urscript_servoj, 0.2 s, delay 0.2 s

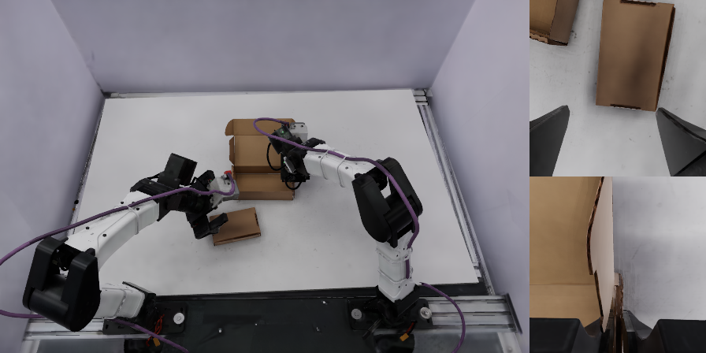R joints 34 115 82 -32 18 32, 387 -83 41, 50 -2 -86, -3 -100 1, 6. L joints -24 76 47 -32 26 42, 248 142 87, 22 -57 -79, -95 -31 -4, 89. Camera -176 -4 969, 52 0 -85, -2 -100 -1
servoj([0.6021, 2.0096, 1.4227, -0.5528, 0.3177, 0.5583]) # right
rq_move(238) # right
servoj([-0.4146, 1.3342, 0.8179, -0.5604, 0.4466, 0.7348]) # left
rq_move(1) # left

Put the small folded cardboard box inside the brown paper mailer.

servoj([0.5963, 2.0121, 1.4260, -0.5706, 0.3010, 0.5701]) # right
rq_move(255) # right
servoj([-0.4343, 1.3441, 0.8139, -0.6234, 0.5015, 0.8129]) # left
